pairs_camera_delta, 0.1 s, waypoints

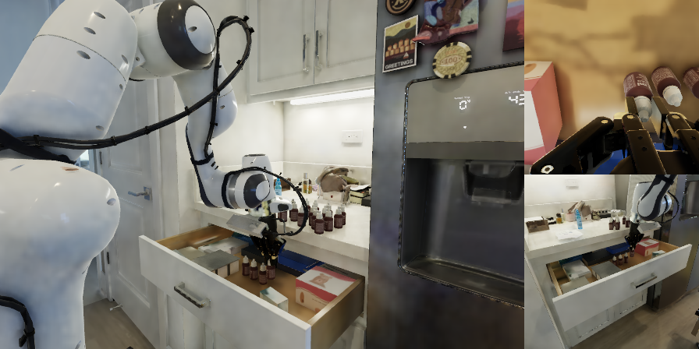R 26 273 877, 14 95 27, -74 -8 67, 19. Camera 278, 0 -99 -12

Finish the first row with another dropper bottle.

position x=+1 y=+21 z=+8 rotation rx=-0.1 ry=+1.3 rz=-0.1 grip=-19
